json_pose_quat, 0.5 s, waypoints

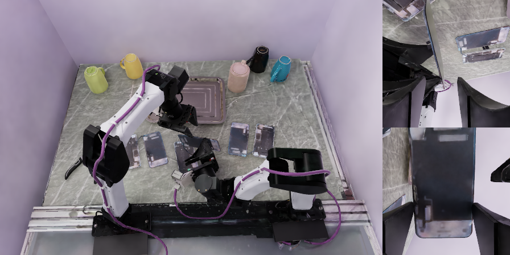R 220 -6 119, 95 25 -18, 12 22 97, 77. L 265 42 185, -4 -24 -97, 88 -46 8, 43. Camera -187 61 965, 51 -2 -86, -7 -100 -2
{"right": {"position": [0.220, -0.006, 0.119], "rotation": [0.434, 0.412, 0.648, 0.471], "gripper": 0.077}, "left": {"position": [0.265, 0.042, 0.185], "rotation": [0.094, 0.852, 0.509, -0.077], "gripper": 0.043}}

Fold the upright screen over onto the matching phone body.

{"right": {"position": [0.220, -0.009, 0.122], "rotation": [0.446, 0.406, 0.644, 0.471], "gripper": 0.036}, "left": {"position": [0.257, 0.032, 0.157], "rotation": [0.083, 0.824, 0.551, -0.105], "gripper": 0.042}}
